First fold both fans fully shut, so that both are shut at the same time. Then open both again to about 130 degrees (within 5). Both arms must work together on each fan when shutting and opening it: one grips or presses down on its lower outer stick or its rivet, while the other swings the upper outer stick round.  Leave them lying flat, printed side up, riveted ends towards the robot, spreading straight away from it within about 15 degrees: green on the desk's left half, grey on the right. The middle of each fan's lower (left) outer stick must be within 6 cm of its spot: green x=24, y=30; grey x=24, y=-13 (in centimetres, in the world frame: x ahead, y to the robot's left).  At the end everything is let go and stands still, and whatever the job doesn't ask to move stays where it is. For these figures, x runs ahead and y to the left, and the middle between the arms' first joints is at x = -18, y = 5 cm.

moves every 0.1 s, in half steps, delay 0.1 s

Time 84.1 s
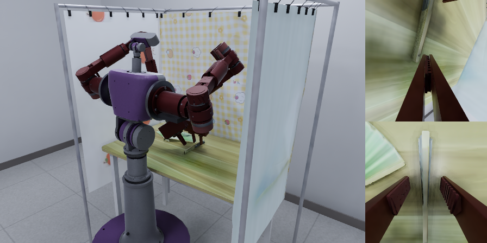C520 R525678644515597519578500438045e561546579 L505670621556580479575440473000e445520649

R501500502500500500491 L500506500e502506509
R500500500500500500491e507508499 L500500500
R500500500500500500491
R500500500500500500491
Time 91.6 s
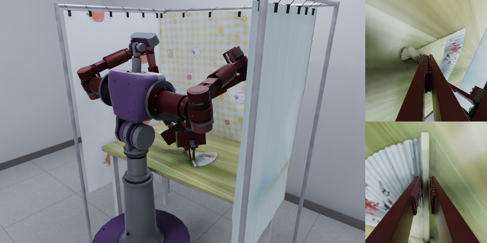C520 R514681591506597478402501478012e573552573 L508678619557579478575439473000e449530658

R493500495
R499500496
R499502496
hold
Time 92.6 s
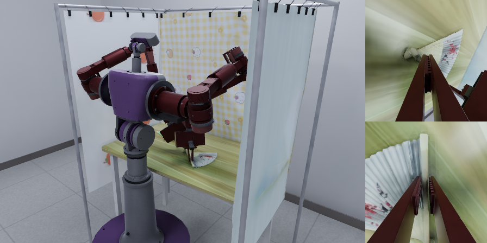C520 R512681590505597477402500482010e573552574 L507675620556580479576440473000e447527659

R508496501500490500500 L500494503
R515496503500486500500
R521494506500482500500 Le498504513
R526492509500476500500 Le496506514
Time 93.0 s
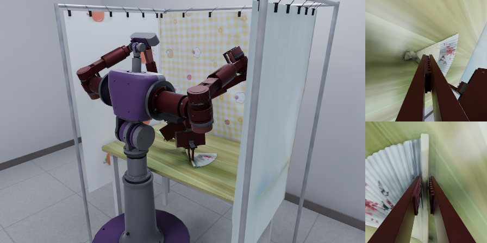C520 R513680590506597477403499474010e573552573 L506672621556580479575440473000e445524660

R532492513500472500500
R536496517500466500500
R541498520500462500500
R539500524499462498500
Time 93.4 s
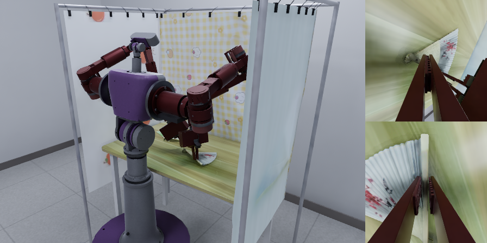C520 R520679593511597479413499452010e575551572 L506672621556580479575440473000e444525661

R539500527499460498500
R537498531500460500500
R534498534500462500500
R529502531500466500506
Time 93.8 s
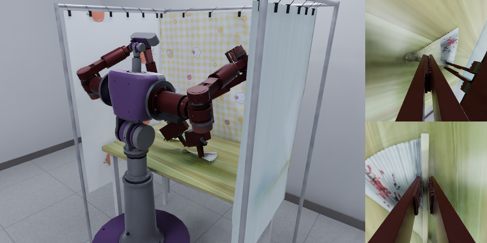C520 R528679599517597483431499427010e575550571 L506672621556580479575440473000e444525661

R522504526500470500500
R517506523500476500500e493494504
R514506520500480500500e493496504
R509504513500484500500 Le498504510
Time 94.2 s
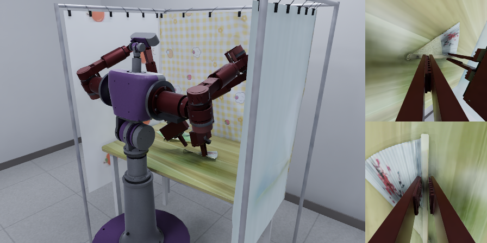C520 R533680605520597487448499415010e575550571 L506672621556580479575440473000e444525661

R506504510500490500500 Le499504511
R504502505
hold
hold
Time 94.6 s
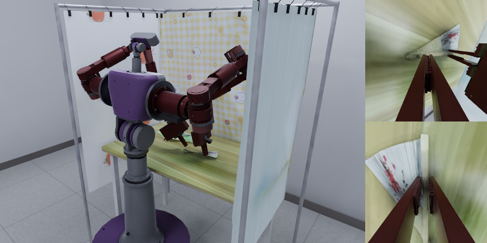C520 R535680607521597488453500412010e575550571 L506672621556580479575440473000e444525662

hold
R500490500
R500478500
R507480515500484500500
R512488529500470500500
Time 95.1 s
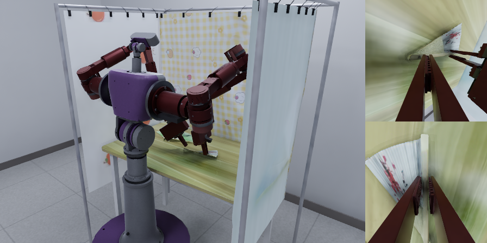C520 R535678607521597489456499410010e575549571 L506672621556580479575440473000e444525663

R511494538502464499500
R512498545502460499500
R509500545500458500500
R506500544500458500500
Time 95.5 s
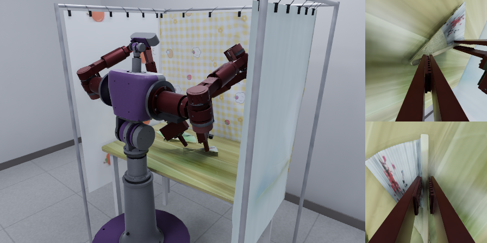C520 R537677615524597495483500401010e574548571 L506672621556580479575440473000e444525663

R502498546500458500500
R498498547500458500500
R492500546500458500500
R489500543500458500500
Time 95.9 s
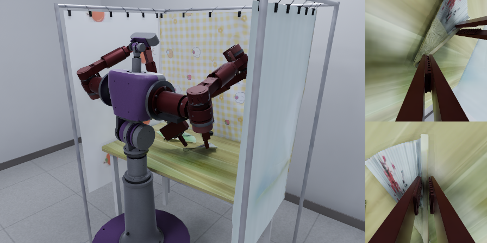C520 R538677625524597503516499401010e573549572 L506672621556580479575440473000e444525663

R490506535500468500500
R492512525500478500500
R496516514500488500500
R500520503
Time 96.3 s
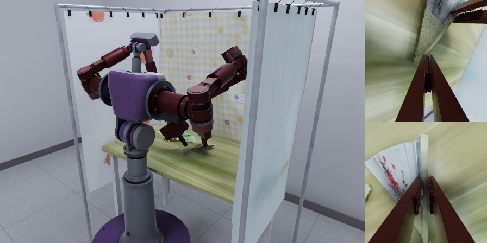C520 R536678632523597508537499407010e572551574 L506672621556580479575440473000e444525663

R499514498
Re507510499
Re507508496
hold
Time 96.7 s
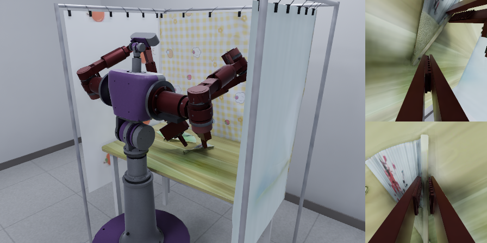C520 R536680633523597509538500408010e572553575 L506672621556580479575440473000e444525663

hold
hold
L502512496
L503524495
L503524495
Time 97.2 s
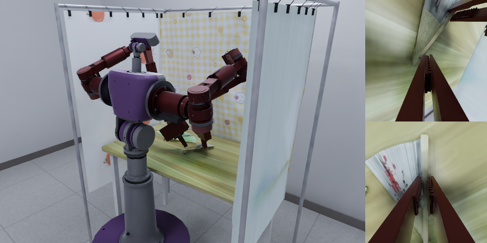C520 R536680633523597509538500408010e572554575 L506673620556580479576440473000e445526663

L503520495
L503514497
L502510499
L500506500
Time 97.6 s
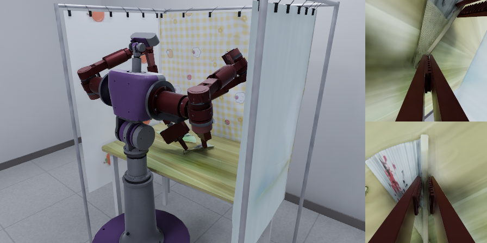C520 R536680633523597509538500408010e572554575 L507677620556580479576440473000e448530662

L500506500
L500506500
L500508500
L500504500
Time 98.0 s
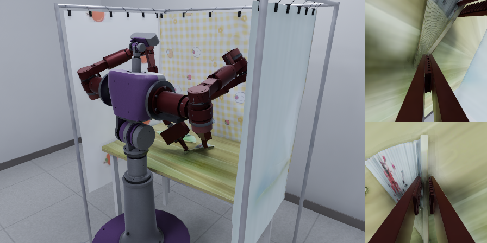C520 R536680633523597509538499408010e572554575 L508678619557580479575439473000e448531661

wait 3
L499504498
L498504501
R502500496500504500500
R505500493500508500500
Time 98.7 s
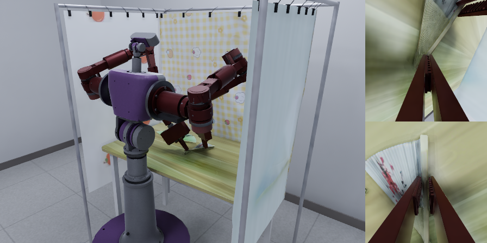C520 R537680632523597509537499407010e572554574 L508678619557579478575439473000e449531661

R505500488500512500500
R505500485500516500500
R506500479500520500500e513508491
R506500474500524500500e515508490
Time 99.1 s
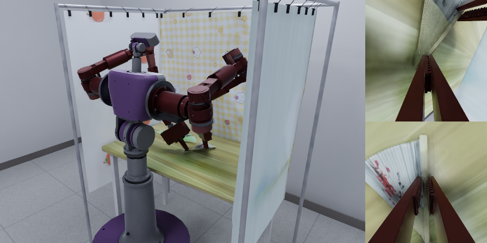C520 R538680630524597506528499404010e573554574 L508678619557579478574439473000e449531661

R508500469500528500500
R506500464500532500500
R503502461500534500500 Le498506513
R502502459500538500500 Le498506513
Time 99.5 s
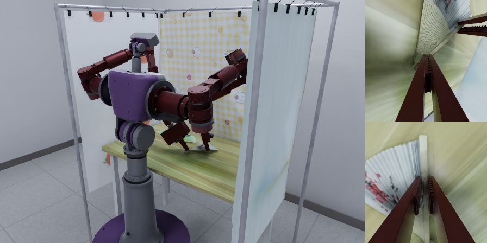C520 R539680623525597501505500400010e575554572 L509678619557579478574439473000e449531662

R498500460500536500500
R495500463500532500500
R494502468500528500500
R494502471500526500500
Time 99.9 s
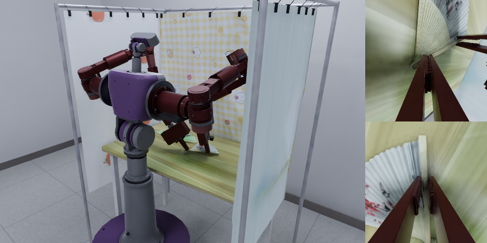C520 R539680615525597495479501402010e577554571 L509678619557579479574439473000e448532663

R493500477500522500500
R492500481498516501500
R494502484498512501500
R495502488500510500500
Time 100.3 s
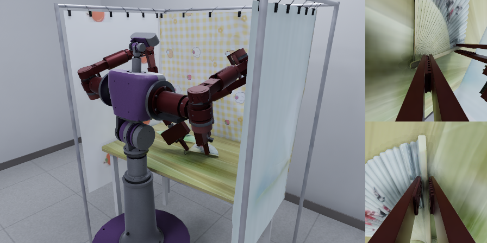C520 R537680610524597491465500406010e577554571 L509678619557579479574439473000e448532663

R498500494
hold
hold
hold
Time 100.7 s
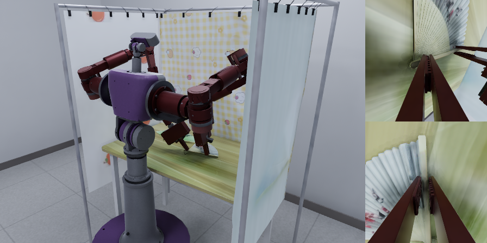C520 R537680609523597491461500408010e577554570 L509678619557579479574439473000e448532663

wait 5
R497500497501504502500
R496500493500508500500
R495500488500512500500
R493500482500516500500
R489500478500522500500
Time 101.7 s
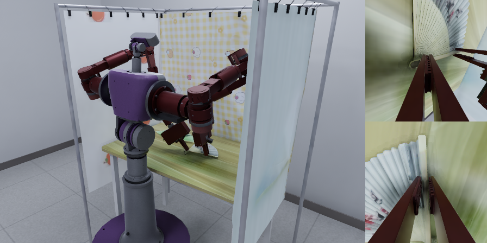C520 R536680607523597489455501411010e578554570 L509678619557579479574439473000e448532663

R488502476500524500500
R485502473500528500500
R480500470500532500500
R474502470500536500500
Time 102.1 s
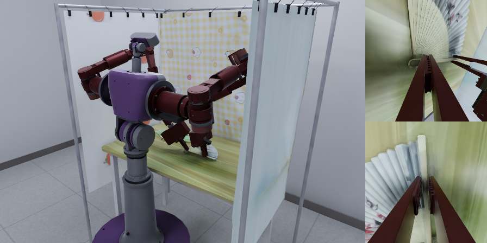C520 R533680602520597486438501421010e578554570 L509678620557579479574439473000e448532663

R470502468500538500500
R471502469498536501500
R471502475498534501500e493490504
R472502479500532500500e490488506
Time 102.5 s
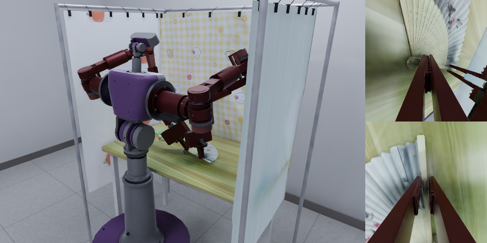C520 R527680596515597481419501441010e578554570 L509678620557579479574439473000e448532663

R474502482500526500500
R480500486500520500500
R482500489500518500500
R485502492500514500500
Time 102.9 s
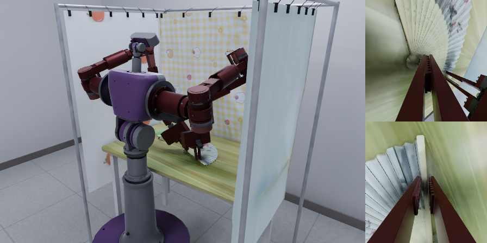C520 R522681593511597479409501457010e577553571 L509678619557579479574439473000e448532663

R490502495500508500500
R495500497
hold
hold
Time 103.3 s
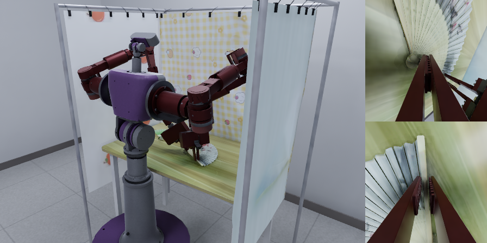C520 R520681592510597478407501463010e576554571 L509678619557579478574439473000e448532663

hold
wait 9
L497492500
L497484500
L497470503
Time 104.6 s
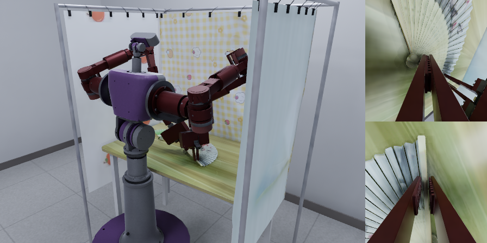C520 R520681592510597478407501462010e576554571 L508678619556580479575440473000e447531663

L497460503
R502488499 L501456504
R502474499 L505454503
R504474492500518500500 L530470498
